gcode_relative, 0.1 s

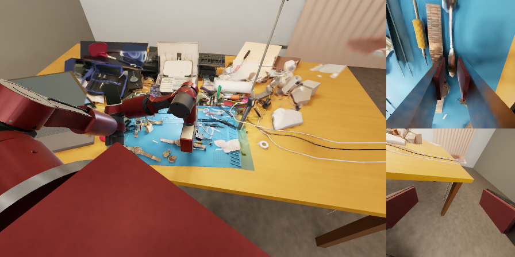R 428 -425 89, 94 -1 -33, 9 -95 29, 92. L 440 317 20, 0 0 -100, -88 -48 0, 16. Base. Head 37 49. Camera 81 35 656, 53 39 -75, 60 -80 0

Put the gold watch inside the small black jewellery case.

T2 G91 G1 X0.0 Y0.0 Z0.0 A0.0 B0.0 C0.0 S13.8
